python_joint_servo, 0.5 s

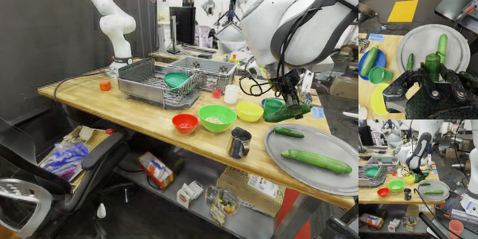R joints 42 22 -32 -131 -23 124 -17, 438 -35 174, -28 -56 -78, -70 67 -23, 36. Camera 186 519 444, 74 -39 -55, -45 -89 2
arm.servo_j([0.731, 0.376, -0.556, -2.286, -0.402, 2.163, -0.292])
arm.gripper.move(0.036)

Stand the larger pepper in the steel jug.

arm.servo_j([0.874, 0.617, -0.471, -1.979, -0.535, 1.760, -0.368])
arm.gripper.move(0.000)
